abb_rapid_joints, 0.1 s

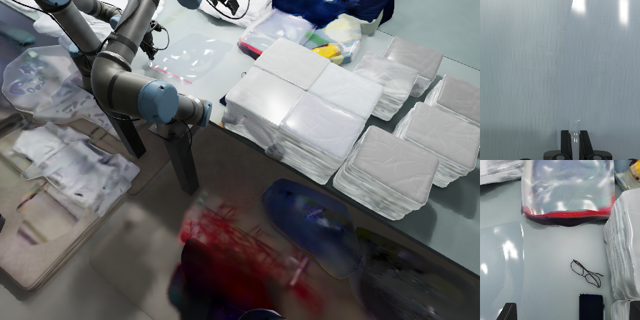R joints -73 -53 -111 -78 84 16, 370 -310 1176, 50 1 -87, -2 -100 -2, 88. L joints -86 -79 -149 -44 91 1, 285 141 772, -1 0 -100, 6 -100 0, 9. Camera -503 -935 1834, 43 25 -87, 56 -83 4
T_ROB_R: MoveAbsJ [-73.4,-53.4,-111.0,-77.8,84.0,15.9], vmax, fine, tool0;
T_ROB_R: g_MoveTo 87.6;
T_ROB_L: MoveAbsJ [-85.5,-78.9,-149.0,-43.6,90.9,1.2], vmax, fine, tool0;
T_ROB_L: g_MoveTo 8.9;

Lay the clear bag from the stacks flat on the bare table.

T_ROB_L: g_MoveTo 33.3;
